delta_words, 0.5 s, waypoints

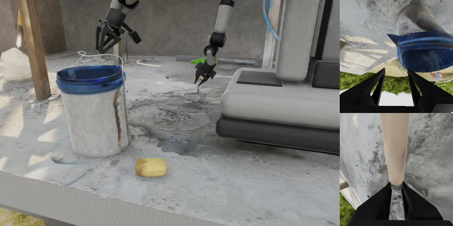R 144 343 1347, -40 85 35, 82 50 -27, 21. L -233 116 923, -47 86 -17, 44 6 -90, 54. Camera 429, 0 35 94, 100 0 0

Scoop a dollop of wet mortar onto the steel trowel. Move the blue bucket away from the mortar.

R right 1 up 1 near 4 tipnear 1 ccw 1 close 21 L near 1 tipaway 0 open 1
